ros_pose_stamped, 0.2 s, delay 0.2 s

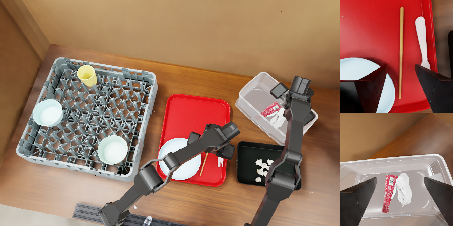R 579 -381 157, 49 -33 -80, -64 -77 -8, 86. L 349 -75 64, 18 -3 -98, -16 -99 0, 50. Camera 22 31 1158, 38 7 -92, 19 -98 0
right_pose: {position: {x: 0.5786, y: -0.3814, z: 0.1572}, orientation: {x: 0.890, y: -0.333, z: 0.305, w: 0.070}}
right_gripper: {position: 0.0855}
left_pose: {position: {x: 0.3492, y: -0.0754, z: 0.0643}, orientation: {x: 0.993, y: -0.078, z: 0.092, w: 0.008}}
left_gripper: {position: 0.0501}

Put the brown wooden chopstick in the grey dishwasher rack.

right_pose: {position: {x: 0.5787, y: -0.3814, z: 0.1573}, orientation: {x: 0.889, y: -0.333, z: 0.305, w: 0.070}}
right_gripper: {position: 0.0857}
left_pose: {position: {x: 0.3443, y: -0.0795, z: 0.0621}, orientation: {x: 0.992, y: -0.085, z: 0.091, w: 0.007}}
